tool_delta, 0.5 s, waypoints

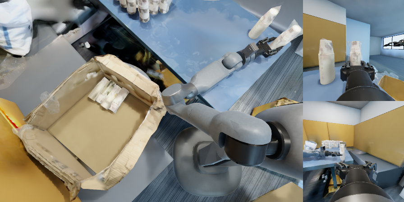R 907 648 337, -40 25 88, 91 -2 42, 103. L 664 729 533, 92 1 40, 40 0 -92, 50. Camera 1091, 0 96 28, 100 0 0

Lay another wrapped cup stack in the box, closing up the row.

L553500483500499500460
